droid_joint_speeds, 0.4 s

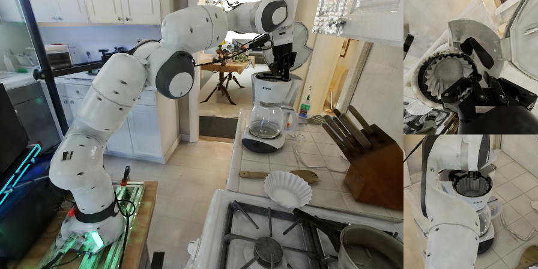R joints 16 35 26 -49 -17 103 95, 691 392 294, 30 19 -94, 80 48 35, 31. Camera 330 -486 492, 1 88 -48, 100 -1 1

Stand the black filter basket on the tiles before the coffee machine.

[-0.01, -0.03, 0.00, -0.06, 0.00, 0.06, 0.00, 0.65]
